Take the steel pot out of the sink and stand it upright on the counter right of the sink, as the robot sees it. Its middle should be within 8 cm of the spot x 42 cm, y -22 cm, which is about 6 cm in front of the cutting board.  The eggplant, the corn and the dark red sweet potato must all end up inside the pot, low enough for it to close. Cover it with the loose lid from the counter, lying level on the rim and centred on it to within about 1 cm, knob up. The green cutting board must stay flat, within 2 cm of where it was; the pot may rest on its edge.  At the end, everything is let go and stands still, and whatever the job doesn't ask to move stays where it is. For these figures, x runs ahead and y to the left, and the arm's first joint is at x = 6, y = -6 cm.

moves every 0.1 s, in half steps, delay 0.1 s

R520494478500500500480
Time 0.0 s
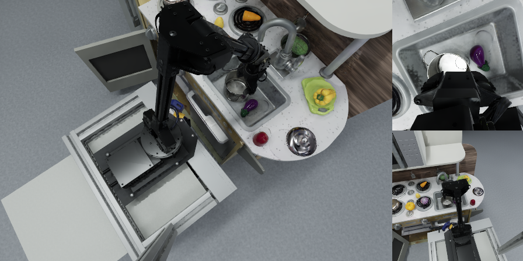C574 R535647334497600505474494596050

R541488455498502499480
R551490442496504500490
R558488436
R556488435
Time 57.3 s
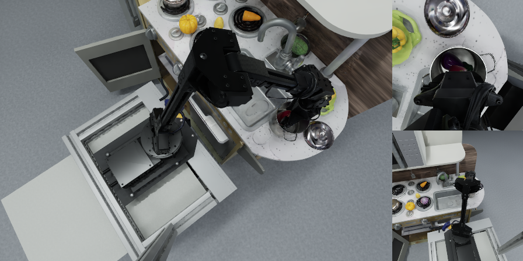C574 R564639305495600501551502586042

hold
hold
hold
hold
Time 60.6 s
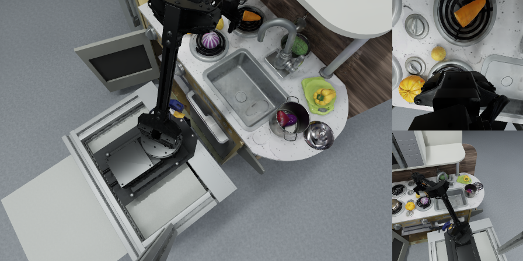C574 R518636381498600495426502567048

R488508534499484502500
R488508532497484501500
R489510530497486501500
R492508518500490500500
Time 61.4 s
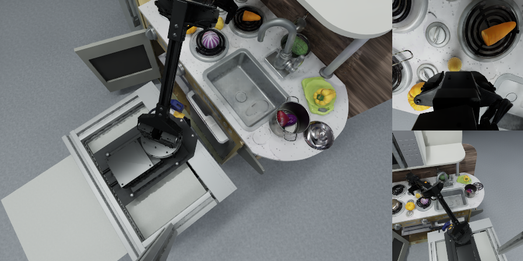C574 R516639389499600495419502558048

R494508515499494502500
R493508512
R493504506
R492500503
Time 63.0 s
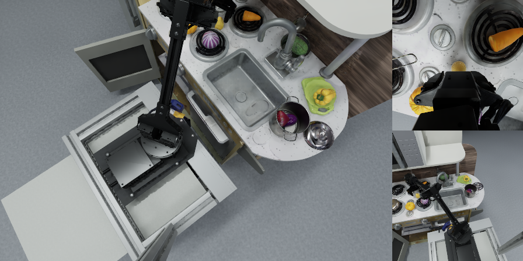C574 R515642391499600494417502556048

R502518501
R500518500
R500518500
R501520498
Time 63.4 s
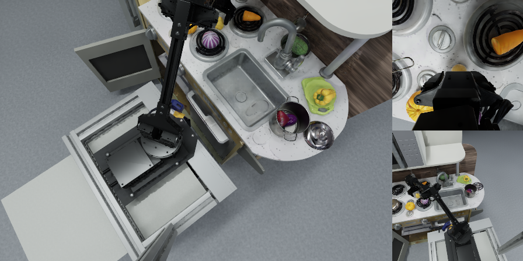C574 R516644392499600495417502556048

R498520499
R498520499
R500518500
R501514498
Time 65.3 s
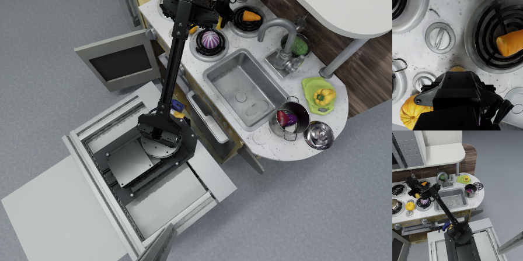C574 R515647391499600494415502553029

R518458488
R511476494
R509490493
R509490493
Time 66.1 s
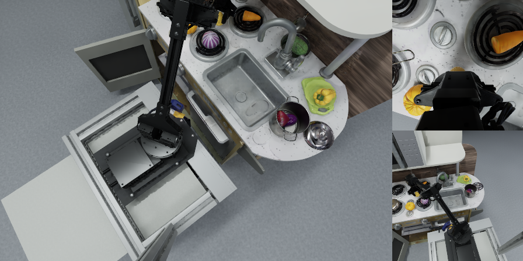C574 R516642390499600495414502550029

R503494499
hold
hold
hold
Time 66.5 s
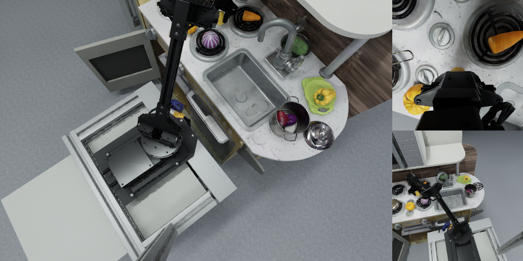C574 R516641390499600495414502550029

hold
R508484477499490502490
R517468455499480502490
R520466439501482498490
R516474433501482498490
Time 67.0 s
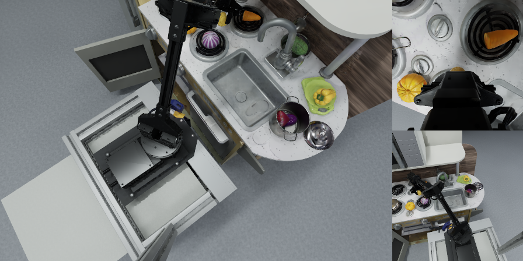C574 R519636381499600493408502539029

R508484431500480500490
R506486431503478499490
R508484431503478499490
R509484430503480499490
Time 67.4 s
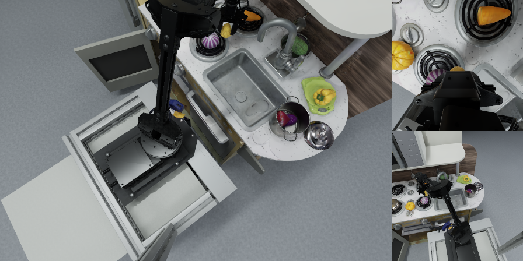C574 R520633366500600493402502522029

R508486431503482499490
R509486430502482501490
R514486432502480501490
R520488433503482499490
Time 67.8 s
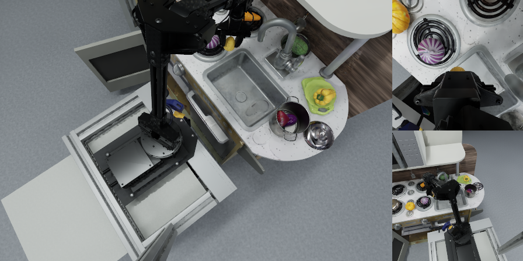C574 R522630351501600493400501504029

R530488437503482499490
R533488438503482499490
R539490441503482499490
R545490441503482499490
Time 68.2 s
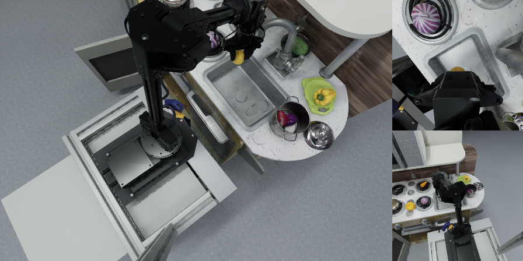C574 R529628338502600494401501486029

R550490445500484500490
R551492448500484500490
R552496446500482500490
R549500443500482500490
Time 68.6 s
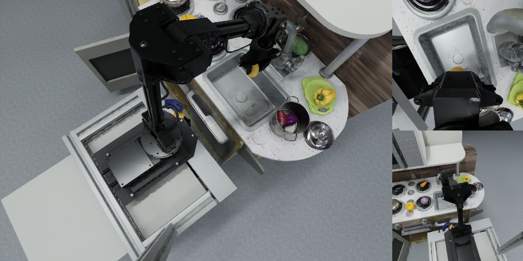C574 R538627327503600494405501470029

R551500443502484501490
R549502443501484503490
R549506443499482502490
R547508442499482502490
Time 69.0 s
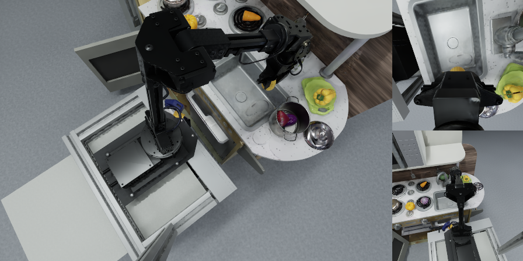C574 R549625315504600496411502454029

R545508441499484502490
R545510441499484502490
R545512441500482504490
R548514440500482504490
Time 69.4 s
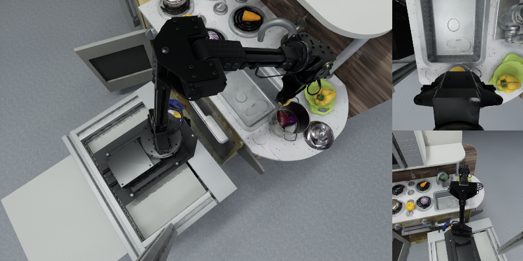C574 R558625304505600497420502439029

R539530451499486502490
R528542464499492502490
R515536480499494502490
R508534492
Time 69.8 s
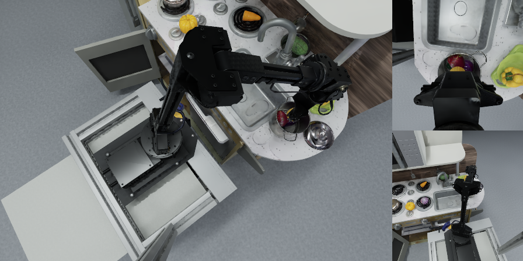C574 R564630296503600497426500433029

R504536500
R499538502
R499526502
R497526501
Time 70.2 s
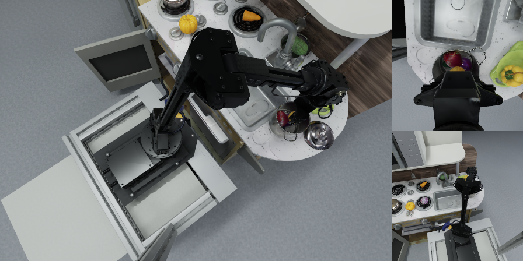C574 R566633296505600497426502433029

R497526501
R497528501
R499528502
R497528503
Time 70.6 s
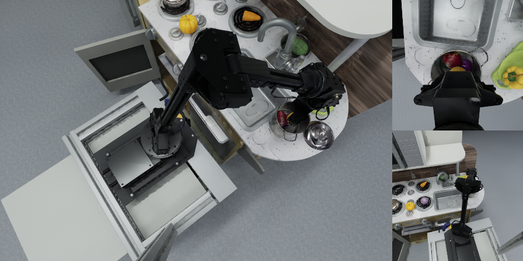C574 R566636296506600497426503433029

R497526503
R497520503
R497516503
R497514503
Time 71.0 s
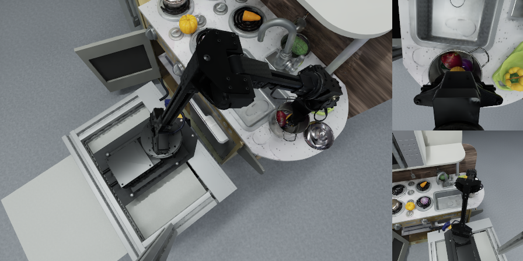C574 R566637296506600497426503433029

R495516502
R495516502
R495516502
R497512503
R497508501
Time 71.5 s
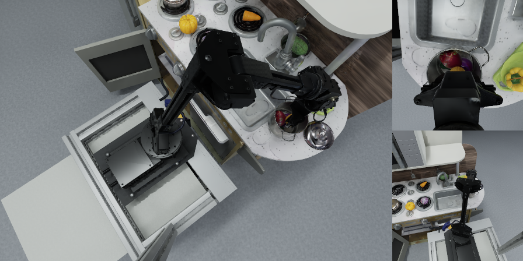C574 R566639296505600497426502433029

hold
hold
hold
R500498500500500500514
R501498498500500500507
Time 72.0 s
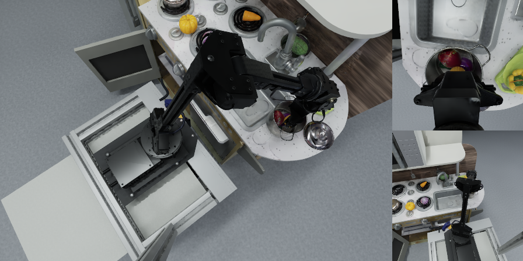C574 R566639296505600497426501433030

hold
hold
hold
hold
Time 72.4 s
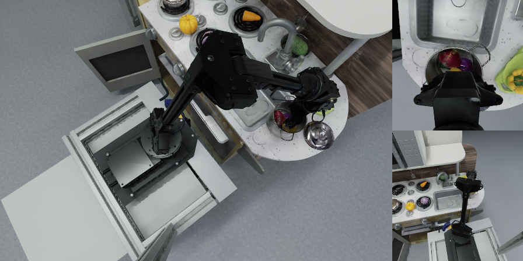C574 R566639296505600497426501433036

R503470499
R503442499
R527440492501502498500
R555444484501506494500
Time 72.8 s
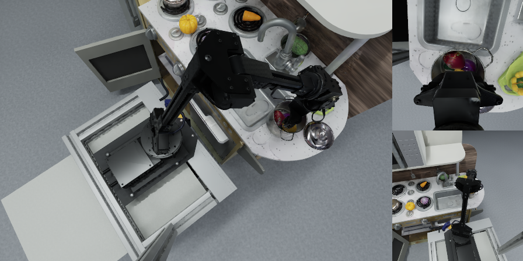C574 R566634296502600497426499433036

R564478478502510496494
R568508475501510498494
R563530475501510503500
R553532479499508502500
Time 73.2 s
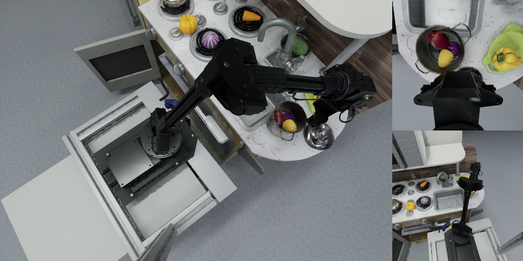C574 R579632293504600497422501437031

R538524484499506502500
R527520488502506501500
R524520489
R522520490500504500500
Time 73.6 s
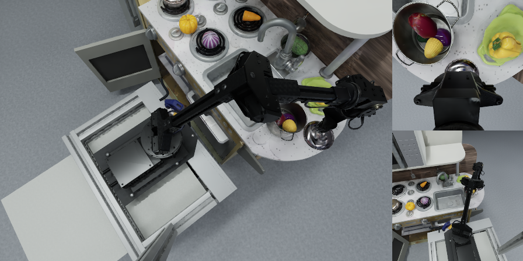C574 R585637291504600497421501439031

R516510494
R509508495
R505512493
R507512494
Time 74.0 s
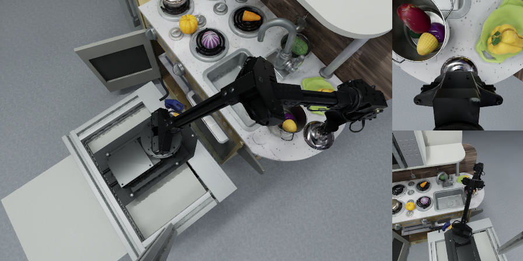C574 R587640291503600497421501439031

R507514494500504500500
R507512494
R508512492
R507506494
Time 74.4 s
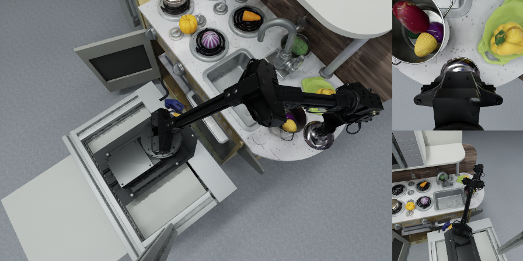C574 R587643291501600497420499440031

R507502494
R507498494
R507498494
R504500495
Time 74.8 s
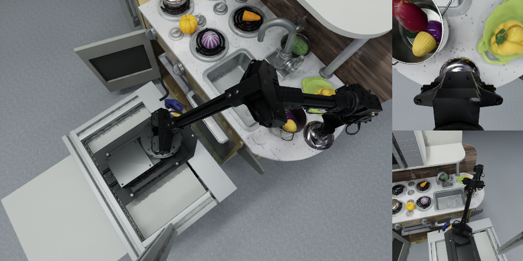C574 R587643290502600497420499440031

R504498495
R504498495
hold
hold
hold
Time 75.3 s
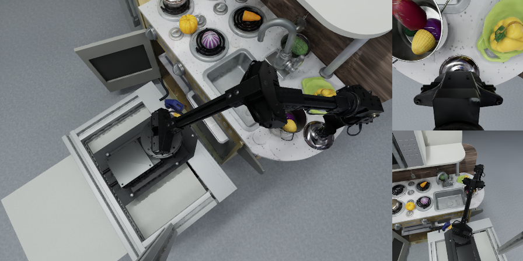C574 R588643290502600497420500441031

hold
R499510502
R498520504
R497522501
R497520503
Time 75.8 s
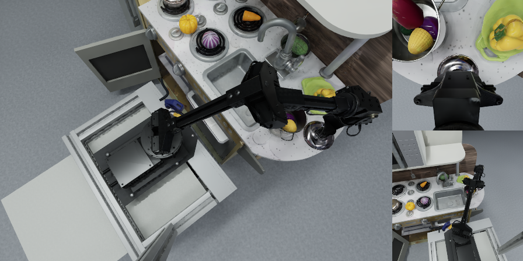C574 R589645290504600497419501441031

R498516504
R497518503
R496516505
R496514505
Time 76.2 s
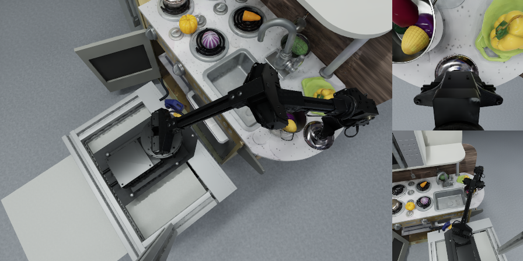C574 R589647290505600497419503441031

R495510507499500502469
R494506504499500502469
R496504505499498502483
R494506504498498504483
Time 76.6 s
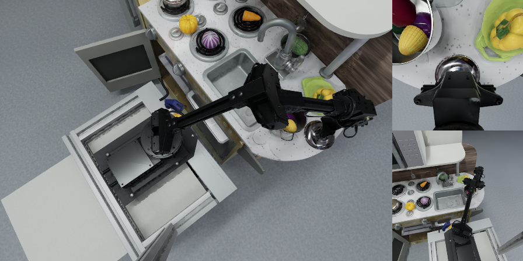C574 R589648290506600497419503442018

R494506504498498504483
R494506504
R495506502
R497504503
R497502501
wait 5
R500472500
R500444500
R498422504
R500410504
R494402508502498490490
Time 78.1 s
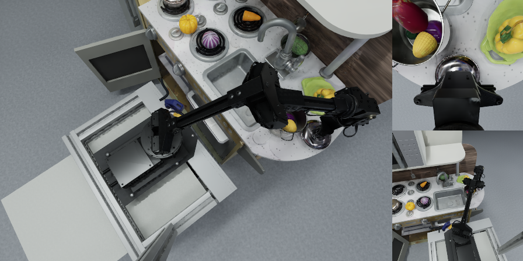C574 R586641290498600497418496442018

R486404512502498490490
R489434506501498492490
R498464504501500494490
R503480503
